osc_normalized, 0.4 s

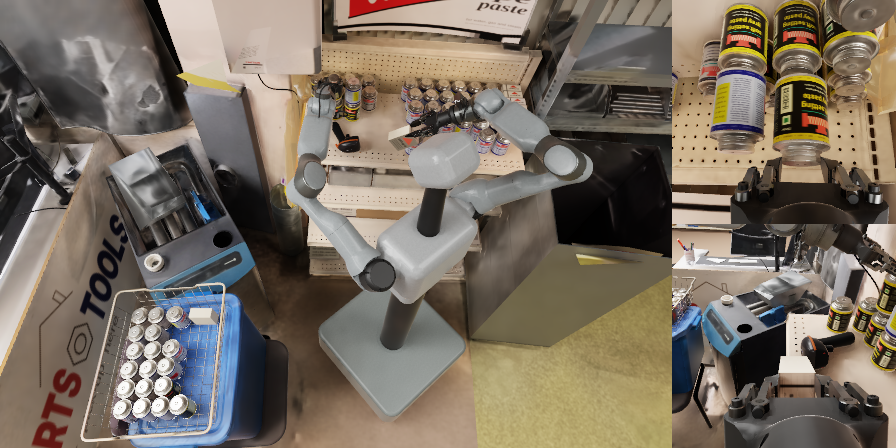R 346 -268 200, 60 56 -57, 71 -70 6, 39. L 729 -231 210, 59 -70 -40, 77 64 0, 45. Camera -381 694 1503, 39 -33 -86, -65 -76 0

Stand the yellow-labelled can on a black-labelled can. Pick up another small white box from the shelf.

[0.000, 0.000, 0.000, 0.000, 0.000, 0.000, 1.00, -0.013, -0.002, -0.058, 0.001, 0.001, 0.000, 1.00]
